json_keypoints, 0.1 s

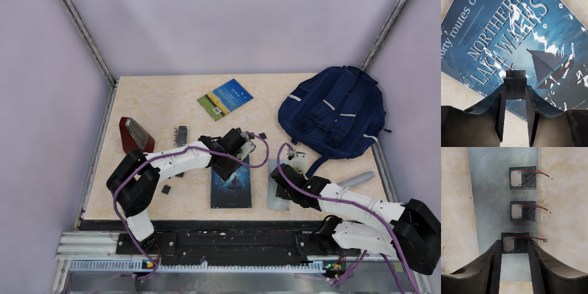R 185 -176 41, 58 0 -81, -13 -99 -9, 28. L 239 34 57, 23 -25 -94, -75 -66 0, 22. Camera -156 21 970, 49 3 -87, 1 -100 -3
{"right": {"points": [115.6, -176.4, 138.8, 188.5, -152.6, 43.3, 182.2, -200.3, 38.8]}, "left": {"points": [211.8, 65.0, 169.7, 223.4, 20.7, 56.9, 254.5, 48.2, 57.0]}}

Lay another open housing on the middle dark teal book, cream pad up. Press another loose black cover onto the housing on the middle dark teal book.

{"right": {"points": [116.3, -176.4, 140.4, 188.7, -157.3, 44.8, 184.0, -194.1, 41.2]}, "left": {"points": [211.9, 65.0, 169.7, 227.6, 24.2, 56.9, 250.8, 44.6, 57.0]}}
